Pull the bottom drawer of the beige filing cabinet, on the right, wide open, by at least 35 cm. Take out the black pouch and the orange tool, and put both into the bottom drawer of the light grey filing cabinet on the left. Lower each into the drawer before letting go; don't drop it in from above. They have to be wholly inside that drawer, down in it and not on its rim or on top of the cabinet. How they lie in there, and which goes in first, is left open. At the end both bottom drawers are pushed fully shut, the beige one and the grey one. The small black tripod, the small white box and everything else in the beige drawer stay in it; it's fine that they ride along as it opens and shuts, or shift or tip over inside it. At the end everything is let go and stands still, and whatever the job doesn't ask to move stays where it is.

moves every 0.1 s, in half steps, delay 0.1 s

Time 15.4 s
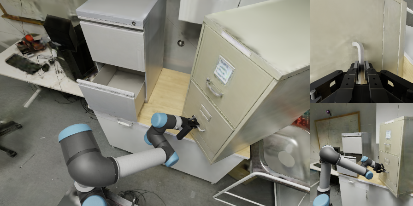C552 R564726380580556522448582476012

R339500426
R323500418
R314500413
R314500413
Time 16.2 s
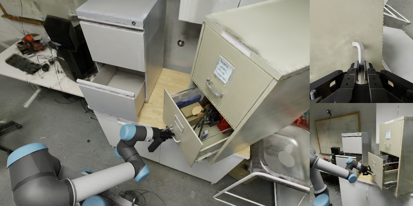C552 R525726363579557522448582476012

R332502422
R336502424
R338502423
R347502428
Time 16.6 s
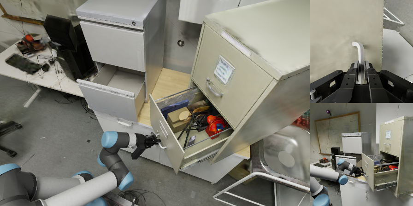C552 R505726354579557522448582476012

R357502432
R383502446
R408502456
R439502470
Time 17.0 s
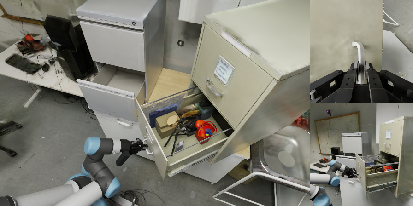C552 R489726346579557522448582476012

R462502482
R478502489500500500517
R488502493500500500517
R493502496500500500517
